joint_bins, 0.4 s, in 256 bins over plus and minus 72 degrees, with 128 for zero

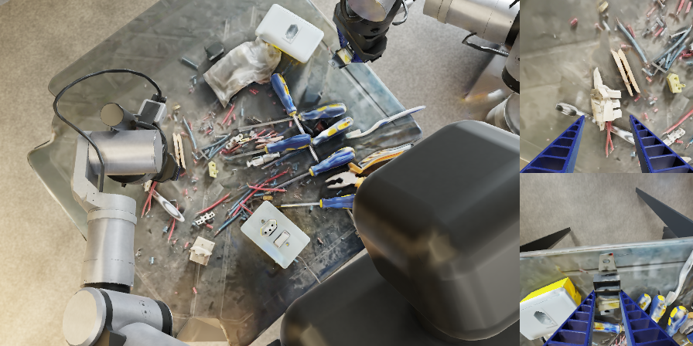R joints -50 -45 46 -69 -64 75 27, 414 -255 76, 1 0 -100, -100 -1 -1, 32. L joints -48 35 -43 -67 53 72 107, 434 186 54, 11 -13 -99, -76 -65 0, 59. Camera 119 148 1276, 16 -10 -98, -55 -84 0

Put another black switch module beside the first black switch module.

146 116 130 83 137 131 155 62 128 128 128 128 128 128 128 148
